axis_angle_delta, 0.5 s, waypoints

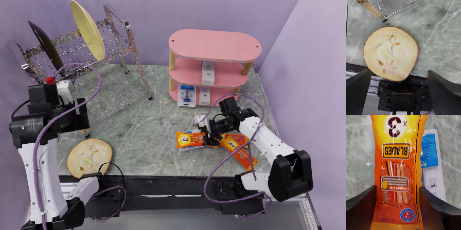R 207 -144 120, -1 72 -69, 100 7 6, 55. L 174 338 316, 62 11 -78, 17 -99 0, 77. Camera -172 13 941, 52 -2 -85, -1 -100 2

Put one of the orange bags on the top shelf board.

right position: 3.6 -3.2 15.1; rotation: 0.16 -0.09 -0.98 38.7; gripper: 5.1
left position: 0.0 0.0 0.0; rotation: -0.46 0.85 0.27 0.1; gripper: 7.7
